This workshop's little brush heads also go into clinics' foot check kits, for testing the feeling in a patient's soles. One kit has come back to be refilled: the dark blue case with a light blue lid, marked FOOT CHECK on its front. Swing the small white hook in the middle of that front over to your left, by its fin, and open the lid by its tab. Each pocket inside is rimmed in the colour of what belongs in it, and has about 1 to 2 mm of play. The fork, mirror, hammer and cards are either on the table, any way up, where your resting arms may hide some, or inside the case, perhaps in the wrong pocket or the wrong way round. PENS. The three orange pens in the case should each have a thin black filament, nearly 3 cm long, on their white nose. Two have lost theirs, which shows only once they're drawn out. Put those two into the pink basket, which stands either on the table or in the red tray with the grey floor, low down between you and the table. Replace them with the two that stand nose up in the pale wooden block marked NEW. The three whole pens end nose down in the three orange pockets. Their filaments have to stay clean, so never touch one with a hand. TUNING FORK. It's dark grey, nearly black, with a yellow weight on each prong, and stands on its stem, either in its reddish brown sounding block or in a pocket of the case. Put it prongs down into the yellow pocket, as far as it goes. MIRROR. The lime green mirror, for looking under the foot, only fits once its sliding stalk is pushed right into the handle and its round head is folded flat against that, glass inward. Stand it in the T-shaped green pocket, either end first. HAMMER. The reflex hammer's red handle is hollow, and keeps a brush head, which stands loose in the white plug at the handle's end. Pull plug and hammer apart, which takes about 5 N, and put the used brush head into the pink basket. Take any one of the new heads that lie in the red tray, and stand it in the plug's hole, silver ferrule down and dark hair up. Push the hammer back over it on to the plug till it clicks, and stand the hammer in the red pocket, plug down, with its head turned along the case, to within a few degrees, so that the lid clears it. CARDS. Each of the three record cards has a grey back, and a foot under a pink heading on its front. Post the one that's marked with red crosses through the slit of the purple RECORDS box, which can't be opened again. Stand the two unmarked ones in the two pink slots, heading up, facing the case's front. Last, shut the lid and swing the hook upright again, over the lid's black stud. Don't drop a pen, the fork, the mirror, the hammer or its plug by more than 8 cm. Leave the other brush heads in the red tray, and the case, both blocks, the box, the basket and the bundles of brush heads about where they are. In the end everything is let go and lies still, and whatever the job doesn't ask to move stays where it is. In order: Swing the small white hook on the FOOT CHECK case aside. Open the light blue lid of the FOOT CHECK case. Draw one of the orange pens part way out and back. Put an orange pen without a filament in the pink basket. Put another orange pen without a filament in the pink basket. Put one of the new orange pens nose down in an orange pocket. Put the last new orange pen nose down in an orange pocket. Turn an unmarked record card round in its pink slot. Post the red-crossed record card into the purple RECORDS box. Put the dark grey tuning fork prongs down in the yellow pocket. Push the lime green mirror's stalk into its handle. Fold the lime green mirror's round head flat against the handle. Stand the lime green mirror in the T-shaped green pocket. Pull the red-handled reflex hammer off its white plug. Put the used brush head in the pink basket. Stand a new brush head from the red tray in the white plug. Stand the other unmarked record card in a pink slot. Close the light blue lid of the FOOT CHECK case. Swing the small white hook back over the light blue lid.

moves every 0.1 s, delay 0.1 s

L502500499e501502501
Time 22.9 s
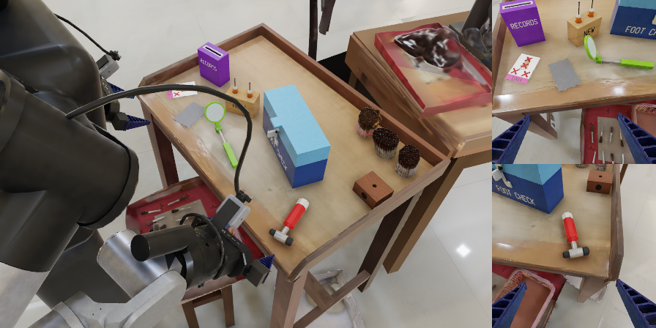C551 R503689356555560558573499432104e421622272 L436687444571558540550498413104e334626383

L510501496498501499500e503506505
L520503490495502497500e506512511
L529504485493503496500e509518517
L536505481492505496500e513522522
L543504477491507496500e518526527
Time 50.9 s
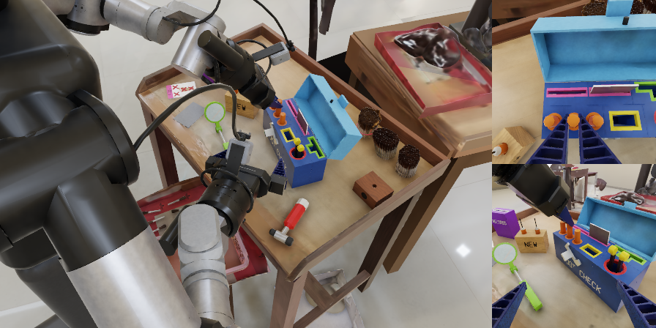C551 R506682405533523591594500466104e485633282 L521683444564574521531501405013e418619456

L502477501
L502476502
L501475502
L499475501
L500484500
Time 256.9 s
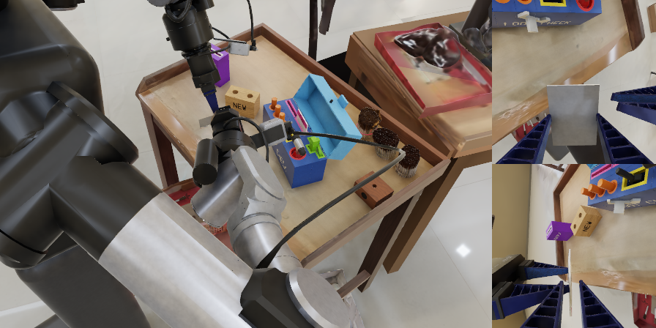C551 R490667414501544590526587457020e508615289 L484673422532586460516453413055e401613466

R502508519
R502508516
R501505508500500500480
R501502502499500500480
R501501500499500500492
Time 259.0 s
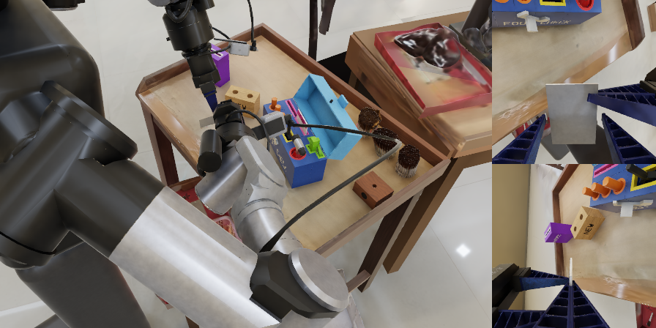C551 R491670420501544590526586457002e510618295 L483672422532586459516453413067e399613467

L503470513500493490500
L516468509500487480500
R512492497498507505498 L522472502498483473500
R524485494495514510498 L529475498497481469500
R539484494493521515498 L529478496496481468500
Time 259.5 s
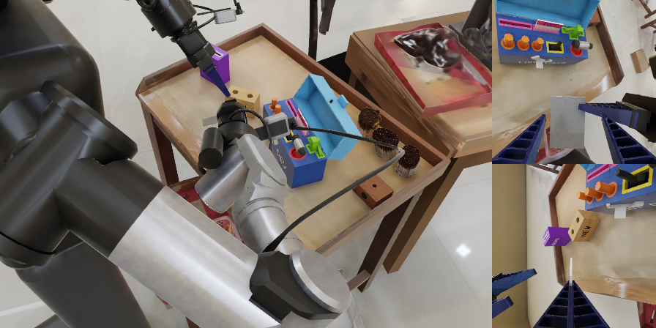C551 R496668419506549587514586451002e511615295 L493657427570566472519446418067e385617465

R549487494492525520498 L529477494495482468500
R550489493492526523498 L526479494494484470500
R547490494492526524498 L525482497494485472500
R537489495492524526498 L518488500495488480500
R531485496493522527498 L511495501496492488500
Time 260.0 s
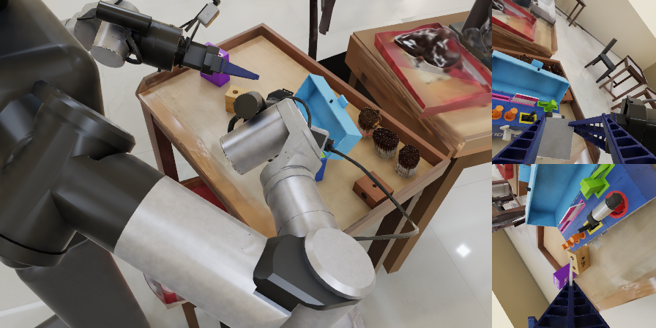C551 R517664415516569571452568445002e516606298 L507647425598520493508433426067e374639446

R523480500495518526498 L505497502499496494500
R516476504496516526498 L501502502
R509479503497511519498 L501501503
R506482502499506512498 L501500502
R502491500500503506498
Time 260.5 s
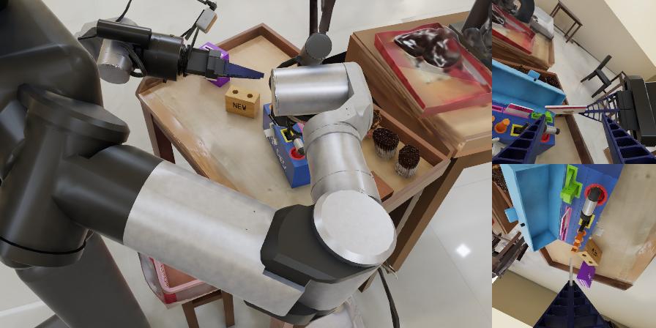C551 R522655415501578562418536456002e520598302 L508646425599515496507432427067e374644438

R503496501
hold
hold
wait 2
L510503502
L520505503499500501500
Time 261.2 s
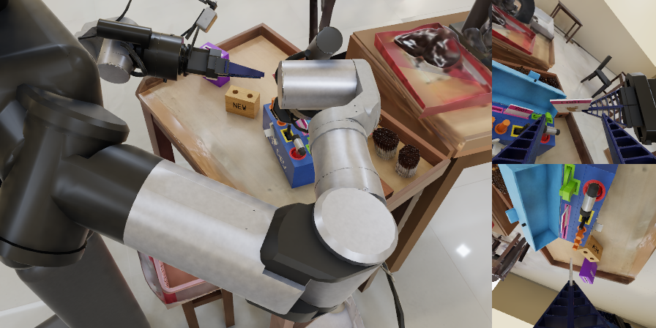C551 R523654415502578563417536457002e520597302 L509646426599515497508432427067e375644439

L522505500
L519504498
L511503498500501501460
L503501499500501500460
L500501499500500500460
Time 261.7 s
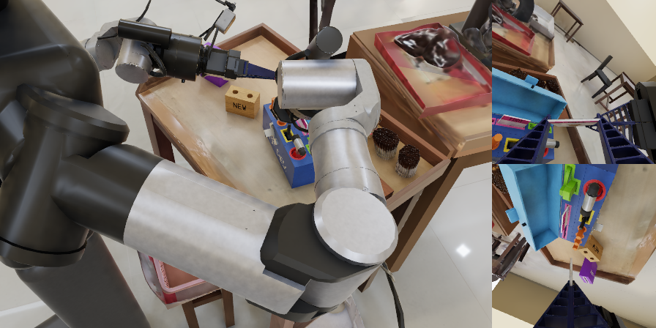C551 R523654415502578563417536457002e520597302 L517647427599516496508432428055e383645439

L499501499500500500460
L499501499500500501460
hold
hold
hold
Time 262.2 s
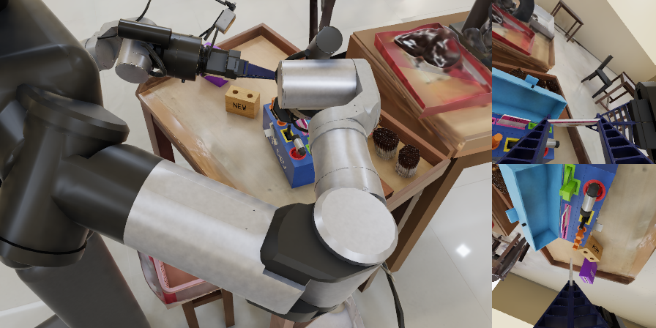C551 R523654415502578562417536457002e520597302 L517647426599516496508432428055e383645439

hold
R500500500500500500514
R500500500500500500514
R500500500500500500510
hold
hold
